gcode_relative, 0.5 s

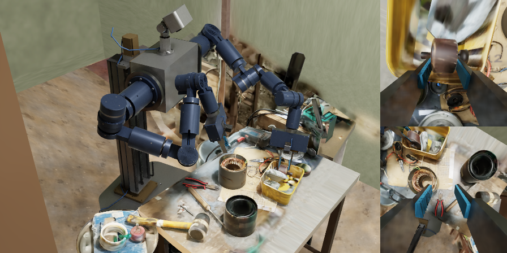R 434 -162 251, 33 9 -94, 27 -96 0, 37. L 629 65 60, 4 -37 -93, -99 -14 1, 38. Base. Head 5 58. Camera 951 -1453 1295, -38 73 -56, 89 46 0

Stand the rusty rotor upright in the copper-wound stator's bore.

T1 G91 G1 X0.0 Y0.0 Z0.0 A0.0 B0.0 C0.0 S35.3
T2 G91 G1 X10.0 Y1.1 Z7.2 A0.4 B-0.1 C0.3 S0.0
